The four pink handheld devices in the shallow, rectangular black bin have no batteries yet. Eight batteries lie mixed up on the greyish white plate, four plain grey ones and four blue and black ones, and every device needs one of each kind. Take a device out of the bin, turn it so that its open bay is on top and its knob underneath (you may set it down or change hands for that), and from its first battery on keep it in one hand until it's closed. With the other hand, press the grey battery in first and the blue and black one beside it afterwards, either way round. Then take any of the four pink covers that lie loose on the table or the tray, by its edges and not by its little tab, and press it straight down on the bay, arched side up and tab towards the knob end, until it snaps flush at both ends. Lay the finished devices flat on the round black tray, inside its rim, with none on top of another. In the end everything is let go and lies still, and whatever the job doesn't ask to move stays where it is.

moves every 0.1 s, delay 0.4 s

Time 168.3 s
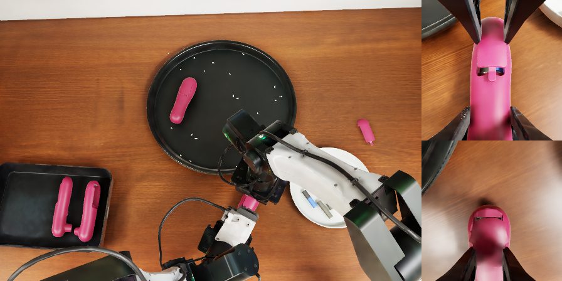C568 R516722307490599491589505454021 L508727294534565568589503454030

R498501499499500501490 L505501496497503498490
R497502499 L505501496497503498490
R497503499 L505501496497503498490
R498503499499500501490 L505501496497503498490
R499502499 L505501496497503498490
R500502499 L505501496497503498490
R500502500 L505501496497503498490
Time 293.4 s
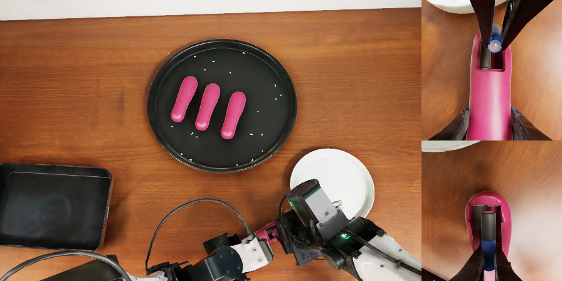C568 R528723287459589519535534413009 L515728283559566546545520413030

L498500504
L498500504
R500501500500498499491 L499499505
R500502499500497499491 L499500504
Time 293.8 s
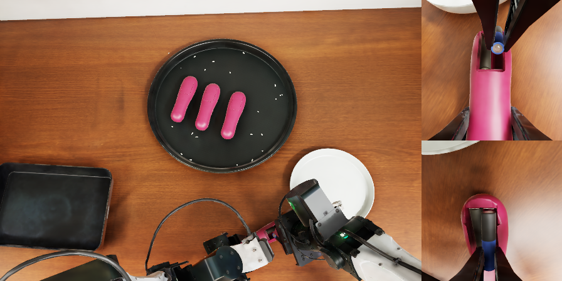C568 R528724286460590518535533412009 L515728283559566546545520413030

L499500505
L498500505
L498500504
L498500504
L498500504
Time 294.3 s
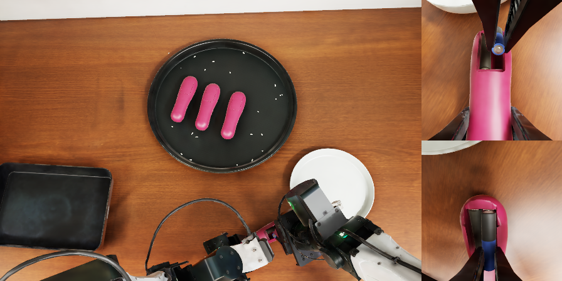C568 R528724286460590517537533413009 L515728283559566546545520413030

L499500505
L498500505
L498500504
R500500501500500500514 L498500504
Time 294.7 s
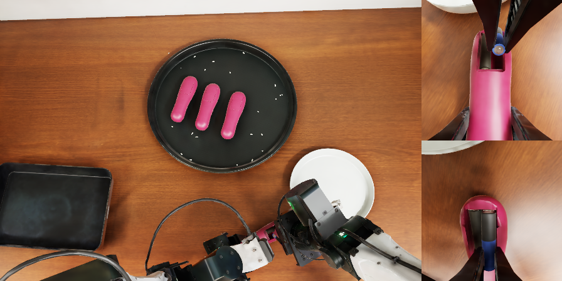C568 R528724286460590517538533414009 L515728283559566546545520413030

R500500501500500500508 L498500504
R500500501500500500505 L498500504
R498497502 L498500504
R498497503 L498500504
R498497503 L498500504
R498497502 L498500504
R501489502504500501500 L499500504
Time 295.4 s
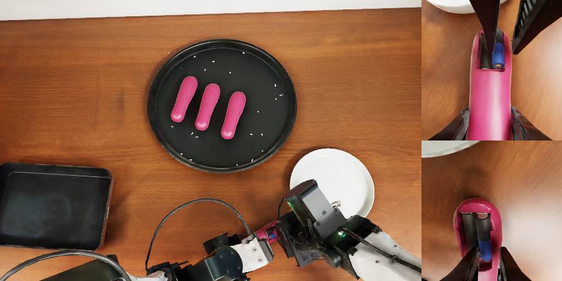C568 R528725286461591516538531413017 L515728283559566546545520413030

R503480501506501502500 L499500504
R502483501505500502500 L498500504
R500490503504500501500 L498500504
R501498502 L498500504
R501498502 L499500504
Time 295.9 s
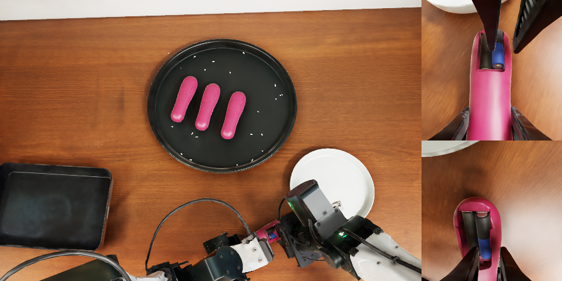C568 R529723285461590517538533413017 L515728283559566546545520413030

R503504508502501498493 L499500504
R504511514502501496493 L498500505
R504510514502501497500 L498500504
R504507510502500497500 L498500504
R502501507 L498500504
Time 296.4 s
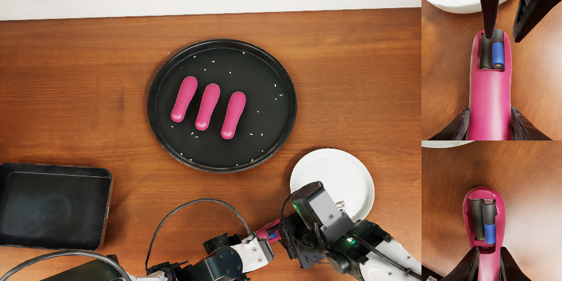C568 R529721285459589519538536414014 L515728283559566546545520413030

R502501505 L499500505
R502500504 L499500504
R502500504 L498500504
R502500504 L498500504
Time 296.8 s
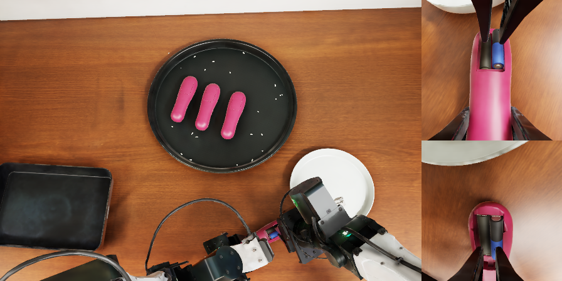C568 R529724288460590520538536415011 L515728283559566546545520413030

R502500504 L498500504
R501500504 L498500504
R500500503 L498500504
R500499502 L498500504
R499499502 L498500504
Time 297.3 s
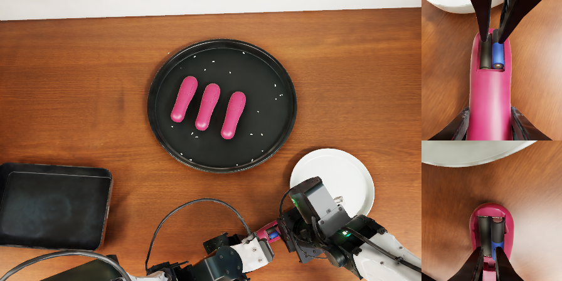C568 R529724288461590520539536415010 L515728283559566546545520413030

R499499502 L498500504
R499499501 L498500504
R499498501 L499500505
R499498501 L499500504
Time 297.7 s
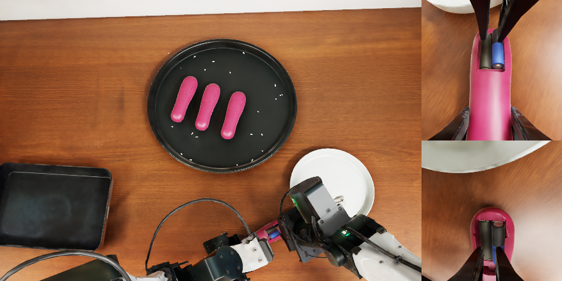C568 R530724289462590521539536415010 L515728283559566546545520413030

R499498501 L498500504
L498500504
L499500504
L498499505
R499504498497501500500 L499500505
R498509496495501500500 L499500504
R498509496495501500500 L499500504
R498506497496501501500 L498500504
R498503497497501502500 L498500504
R498503497498501502500 L498500504
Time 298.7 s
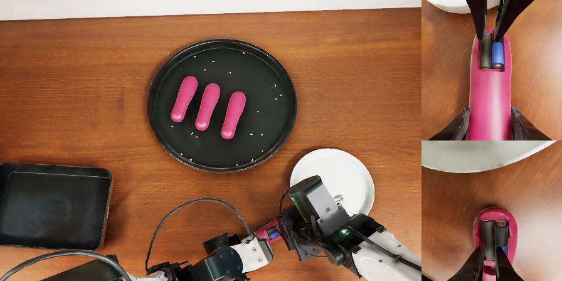C568 R530725289463591520539535415010 L515728283559566546545520413030

R498503497 L499500504
R499503496497501501500 L499500504
R500504495497501500500 L498500504
R500503495 L498500504
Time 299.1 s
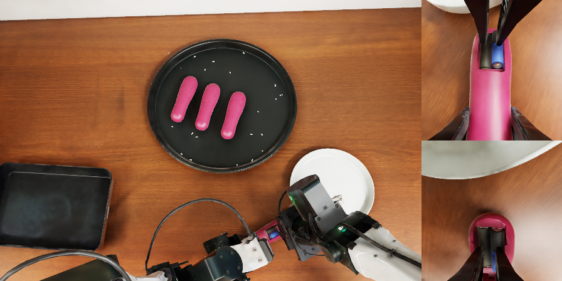C568 R530725290463591520539535414010 L515728283559566546545520413030

R500503495 L499500504
R500503496 L499500504
R501503496 L498500504
R501502496 L498500504
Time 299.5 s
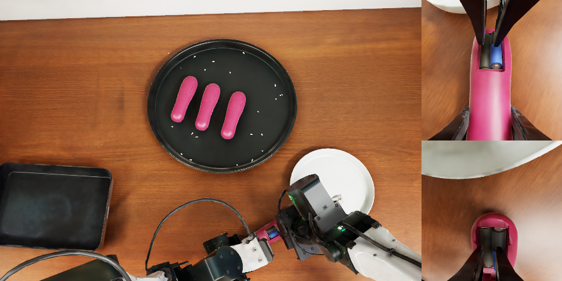C568 R529726290463591520537534414010 L515728283559566546545520413030

R501502497 L499500504
R501502497 L499499504
R501502498 L499499504
R502502498 L499500504
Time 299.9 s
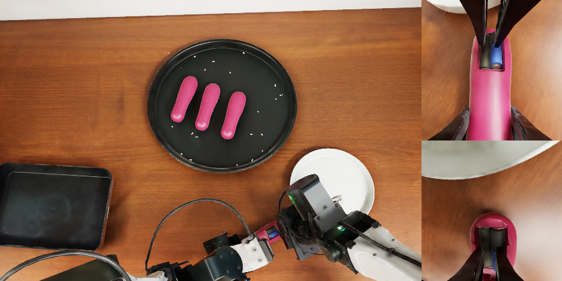C568 R529726290462591519537534413010 L515728283559566546545520413030

R502502498 L499499504
R502502498 L499500504
R502502498 L499499504
L499499504
L499499505
L499499504
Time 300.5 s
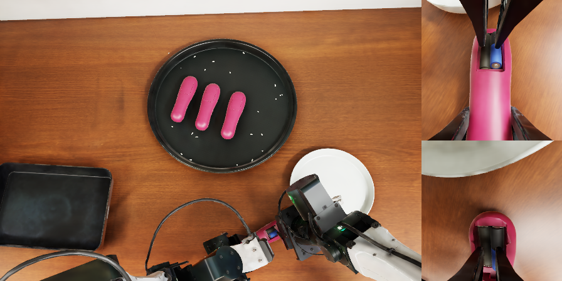C568 R529726289462591519537533413010 L515728283559566546545520413030

R506509492496500497500 L499500504
R510517484492499495500 L499499504
R514525477489499493500 L498500504
R519532470486499491500 L499499505
R519530470486499491500 L499500504
R517526472488499492500 L499499504
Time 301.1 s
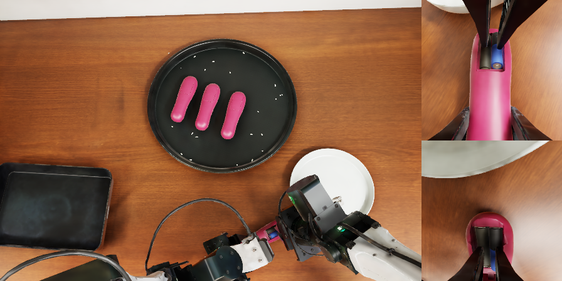C568 R529726289462591518537533413010 L515728283559566546545520413030

R517525472488499492500 L498499504
R517525473488499492500 L499499504
R517525473488500492500 L499499504
R517525473488500492500 L499499504
R517525472488499492500 L499499505
R517525473488499492500 L499499504
R506499494498500498500 L499499504
R495474515507501505500 L499499504
R502474505503501502500 L499499504
R507473497499500500500 L498500504
R504482498 L498499505
R496485509504499502500 L498500504
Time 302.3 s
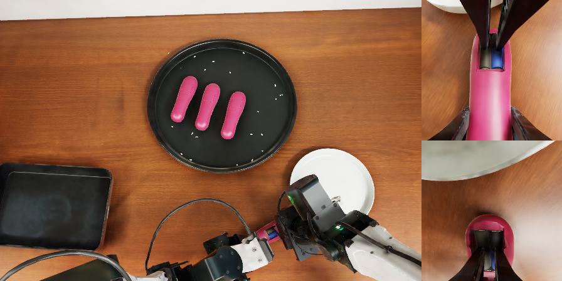C568 R529726289462591518537533413009 L515728283559566546544521413030

R492486513506498503500 L498500504
R493487513505499503500 L498499505
R493487513505499503500 L498500504
R493487513505499503500 L499499504
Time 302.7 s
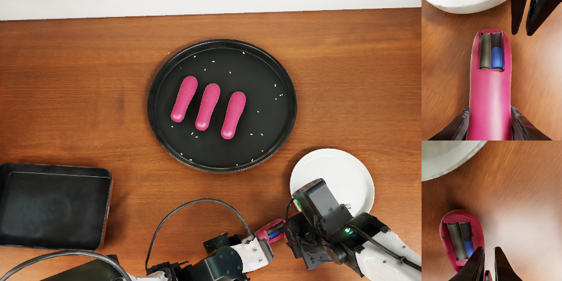C568 R533724284466593512537525411009 L515728283559566546544521413030

R511476524514481498500 L498500504
R530465534523463493500 L498499505
R553466537523455488500 L498500504
R568473533519453483500 L498499504
R576481527514454481500 L498500504
R580485525511454480500 L498500504
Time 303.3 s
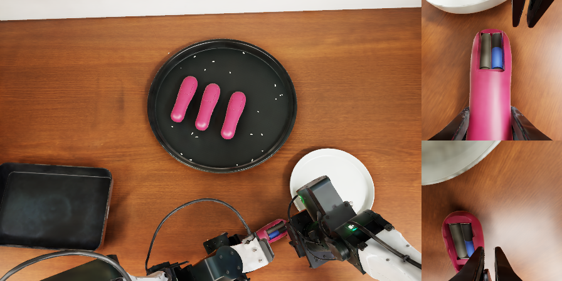C568 R539721286468594512545526415009 L515728283559566546544521413030

R582488524509454481509 L498500504
R584489523507454480509 L498500504
R585492523505455480509 L498500504
R586493523504456480505 L498500504
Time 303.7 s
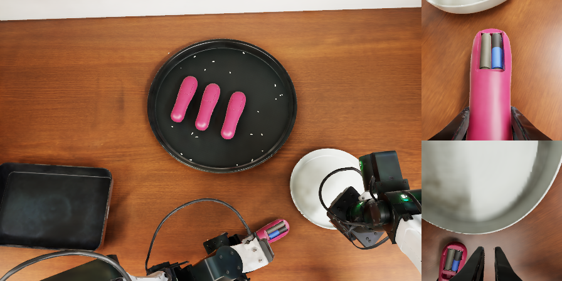C568 R563716293477597511574525438009 L515728283559566546544521413030

R583497521502460482507 L498500504
R579500520501464483505 L498500504
R566505517500471486507 L498500504
R555508514498476488505 L498499504
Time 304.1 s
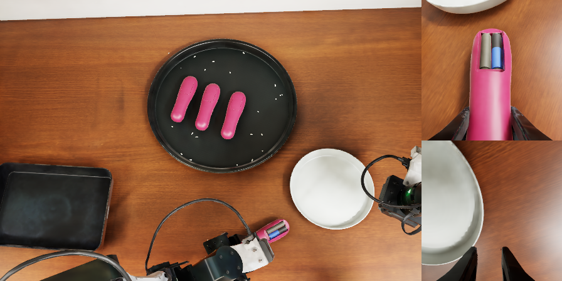C568 R590714300489599509594513468022 L515728283559566546544521413030

R537513510497482493507 L498500504
R525516508497487496505 L499499504
R515514507497492498500 L498500504
R512510507498495499500 L498500504
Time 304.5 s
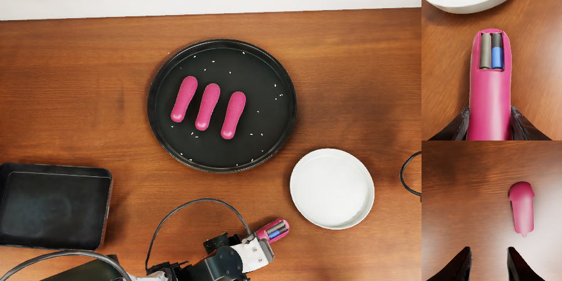C568 R610718304498600507600502495031 L515728283559566546544521413030

R511503508501498498500 L498500504
R511499508502499497500 L498500504
R510496508502499497500 L498500504
R509496507502499498500 L498500504
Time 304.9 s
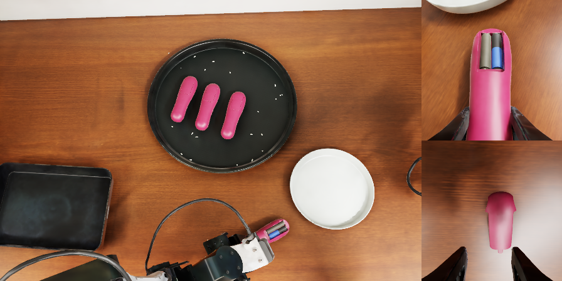C568 R614724304498600501600502505035 L515728283559566546545521413030

R509496507502499498500 L499499504
R509496507502500497500 L498500504
R508497505 L499499504
R505499503 L499500504
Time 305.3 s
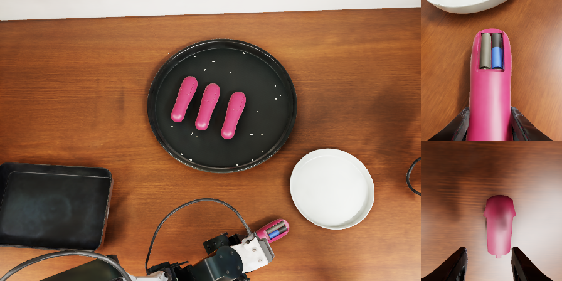C568 R614725305498600501600502506035 L515728283559566546545520413030

R503500502 L499500504
L499500504
L499500504
L499500504
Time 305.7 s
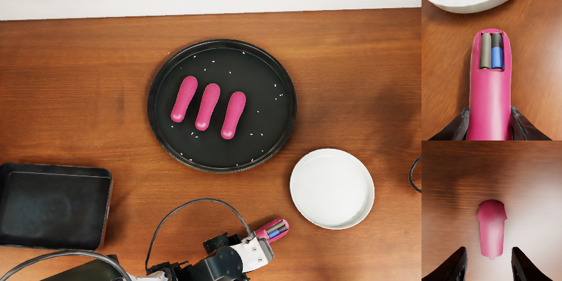C568 R616724306500600503600500506035 L515728283559566546545520413030

R499505500499499502500 L499500504
R498511500498499503500 L499500504
R498515500498499503500 L499500504
R498515499498500503500 L499500503
R498513499 L499500504
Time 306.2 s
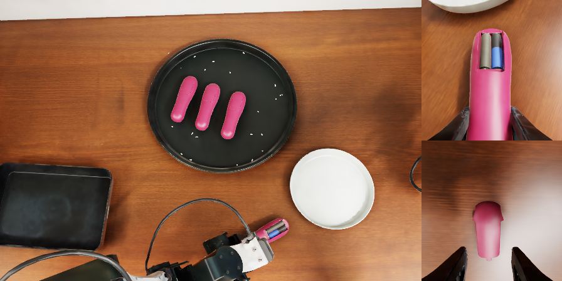C568 R617724306500600502600500506035 L515728283559566546545520413030

R498511499498500502500 L499500504
R498508499 L499500503
R498505499 L499500504
R498502500 L499500504
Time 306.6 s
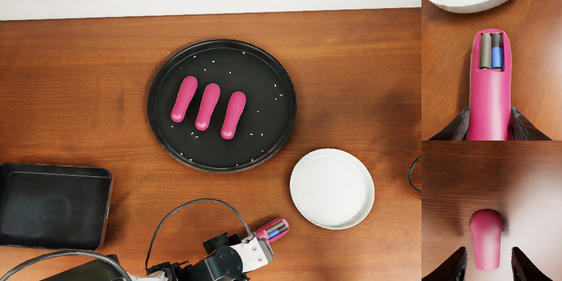C568 R617729307498600500600502507035 L515728283559566546545520413030

L499500503
L499500504
L499499504
L499500504
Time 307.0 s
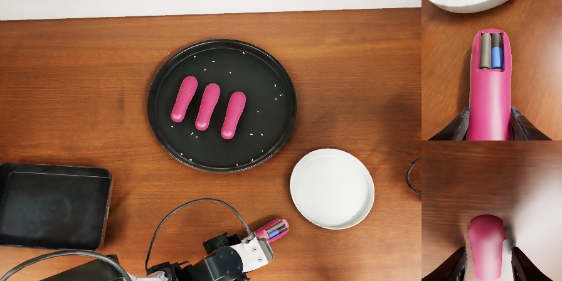C568 R617731306497600499600503507035 L515728283559566546545520413030

L499500504
L499499504
L499500504
L499499504
L499500504
R499500499500500501474 L499500504
R499500499500500501474 L499500504
R499500499500500501486 L499500503
R499500499500500501489 L499500503
R499500499500500500489 L499500504
R499500499500500500489 L499499504
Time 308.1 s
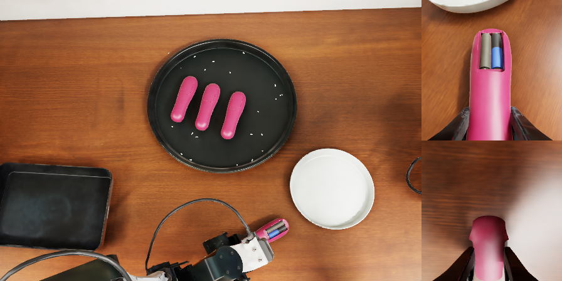C568 R617731306497600499600503507021 L515728283559566546545520413030

R498480503502503499490 L499500504
R497460507504507498490 L499499504
R480457502503516499490 L499499504496492496490
R467461500503523499490 L499499504490487491490
R443470495501528502490 L499499503487483489490
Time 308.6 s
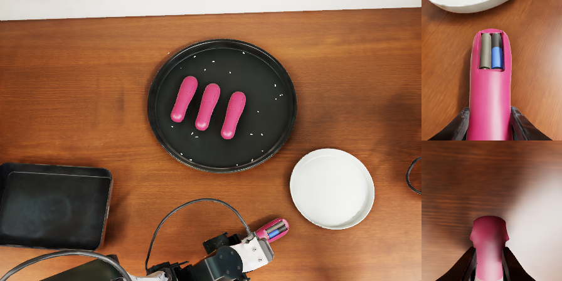C568 R616731306496600498600504507021 L515728283559566546545520413030

R427478488498533504490 L500500502486483488490
R420481489498536504490 L501500501488487490490
R420481492499539503490 L502500499491492492490
R420487487498540502490 L504500498494496494490
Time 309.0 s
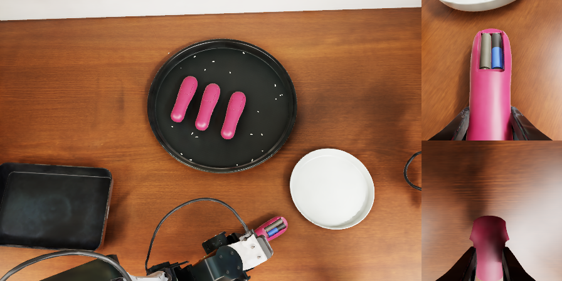C568 R607720304495600498600505492021 L514728284558566548554514417030

R420493481495541503490 L504500497495498496490
R419495485495541503490 L503501497496500497490
R419495492496540503490 L504500497497501497490
R421497493496537502490 L504500496497501498490
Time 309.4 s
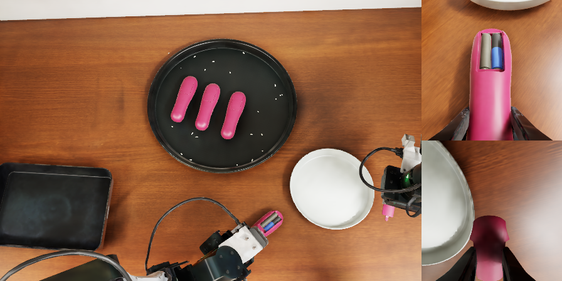C568 R579714301491600497594508466021 L513728285556566550564504423030

R423500492496534502490 L504501496497501498490
R433503494496529502490 L505500497497501497490
R441504497497524501490 L505500496497501498490
R457505499498519501490 L504501496497502498490
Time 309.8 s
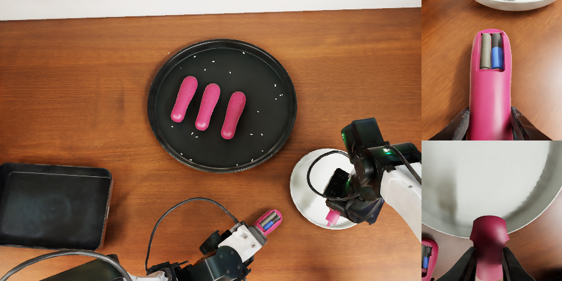C568 R551713296487599495581508442021 L513728285556566550565503424030

R468506501498515500490 L505500497497502498490
R482508503498511499490 L505500496497502498490
R488509505498508499490 L505499496498502498490
R493504505500505499490 L505500496497502498490
